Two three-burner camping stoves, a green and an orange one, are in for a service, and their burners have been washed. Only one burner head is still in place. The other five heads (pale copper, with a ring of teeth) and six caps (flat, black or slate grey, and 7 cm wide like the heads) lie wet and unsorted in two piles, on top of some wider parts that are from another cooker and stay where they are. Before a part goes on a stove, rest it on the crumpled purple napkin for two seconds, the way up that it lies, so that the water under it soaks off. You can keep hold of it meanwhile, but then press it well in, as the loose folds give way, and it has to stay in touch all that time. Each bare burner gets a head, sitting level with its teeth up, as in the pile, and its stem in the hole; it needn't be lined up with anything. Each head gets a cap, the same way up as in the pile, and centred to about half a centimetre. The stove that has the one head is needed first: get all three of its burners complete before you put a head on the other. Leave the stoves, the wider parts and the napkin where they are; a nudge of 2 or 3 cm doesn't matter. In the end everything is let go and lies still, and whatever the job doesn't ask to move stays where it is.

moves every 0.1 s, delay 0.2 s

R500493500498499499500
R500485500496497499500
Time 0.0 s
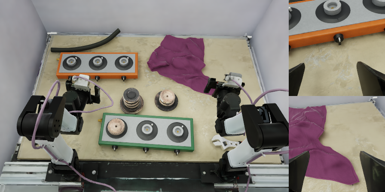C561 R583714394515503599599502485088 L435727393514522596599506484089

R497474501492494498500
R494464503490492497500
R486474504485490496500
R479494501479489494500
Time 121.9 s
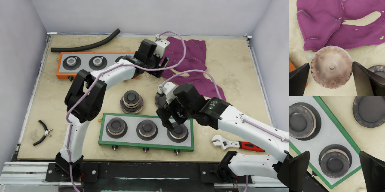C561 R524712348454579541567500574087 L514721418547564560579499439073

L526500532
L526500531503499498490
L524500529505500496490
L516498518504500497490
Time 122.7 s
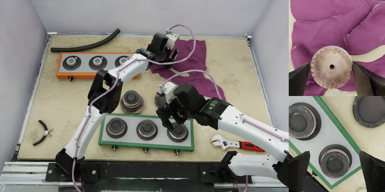C561 R524712348454579541567500574087 L526729435548562562580499439073

L501509498
L502505499500500500490
L502503500
L501505498
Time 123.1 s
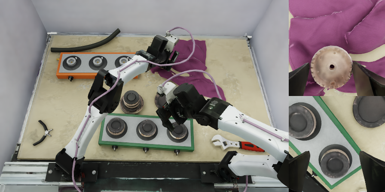C561 R524712348454579541567500574087 L526732434548562562580499440073

L501507497499500501490
L500510497
L499511496497500502490
L499511496497500502490
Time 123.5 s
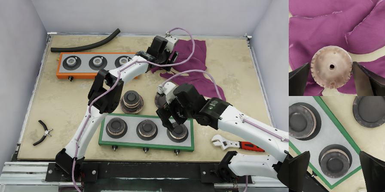C561 R524712348454579541567500574087 L526733434548562563580500440073

L499510496497500502490
L499510496
L499510496
L499510496
L499510496
L499509496
L499508496
L499508496
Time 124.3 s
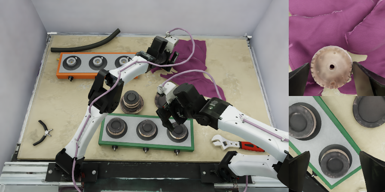C561 R524712348454579541567500574087 L526733434547562563580500440073

L499508495
L499507495
L499507495
L499507496
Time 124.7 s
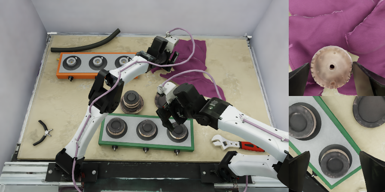C561 R524712348454579541567500574087 L526733435547562563580500440073

L499507496
L499507496
L499507496
L499506496
L499505497
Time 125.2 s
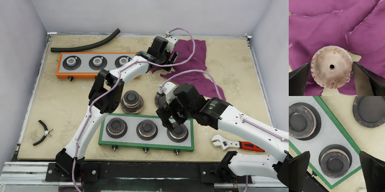C561 R524712348454579541567500574087 L526734435547562563580500440073

L499505497
L498505497
L499505497
L499505497
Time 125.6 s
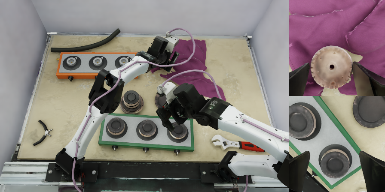C561 R524712348454579541567500574087 L526734434547563563580500440073

L499504497
L499504498
L499504498
L499504498
L499504498
L499504498
L499504498
L499503498
L500503498
L499503498
L499503498
L500503498
L499503498
L499503498
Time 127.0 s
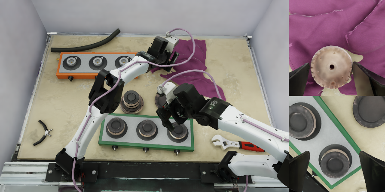C561 R524712348454579541567500574087 L526734434546563563580500440073

L500503498
L500503498
L500503498
L499503498
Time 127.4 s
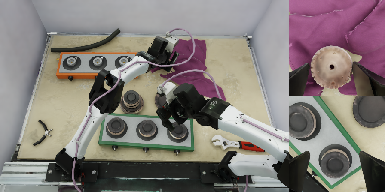C561 R524712348454579541567500574087 L526734434546563563580500440073

L499503498
L500503498
L500503498
L499503498
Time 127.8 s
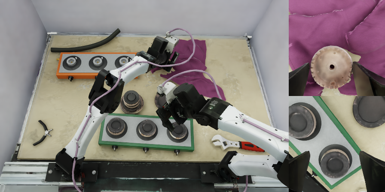C561 R524712348454579541567500574087 L526734434546563563580500440073

L499503498
L499503498
L499503498
L500503498
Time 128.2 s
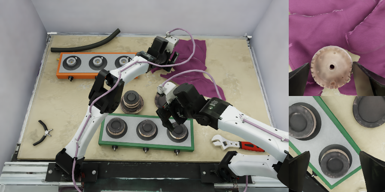C561 R524712348454579541567500574087 L526734434546562563580500440073

L499503498
L499503498
L499503498
L499503498
L499503498
L499503498
L499503498
L499503498
L499503498
L500503498
L499503498
L499503498
L499503498
L499503498
L499503498
L499503498
L500505498
L499507498
L499509498
L500510498
L499510497
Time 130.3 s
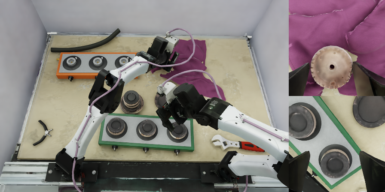C561 R524712348454579541567500574087 L526734435546562563580500441073

L499510497
L499510497
L499510497
L499510497
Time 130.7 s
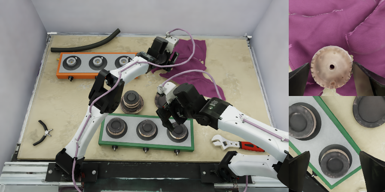C561 R524712348454579541567500574087 L526734435547562563580500441073

L499510497
L499510497
L499510497
L499510497
L499510497
L499509497
L499510497
L499510497
L499510497
L499510497
L499510497
L499510497
L499510497
L499509497
L499510497
L499510497
L499510497
L499510497
L499510497
L499510497
L499510497
L499510497
L499510497
L499510496
L499510497
L499510497
L502490501501501499490
L505470505504501497490
L507453507505501496490
L508436509506501495490
